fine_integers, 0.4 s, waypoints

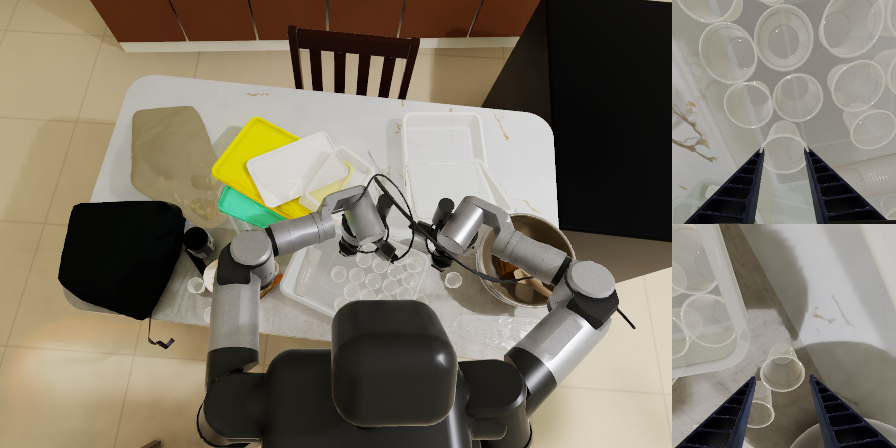R 350 -266 55, 0 -1 -100, 82 -57 0, 55. L 393 -12 62, 0 -1 -100, -81 59 0, 41. Camera 65 44 1204, 32 -1 -95, -2 -100 0
35011,-26644,5479,27783,14505,-59,5500,39254,-1233,6236,14246,-27980,76,4119

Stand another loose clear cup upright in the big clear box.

34908,-26719,3764,27881,14469,-57,4632,39150,-1231,4454,14241,-27968,54,5619
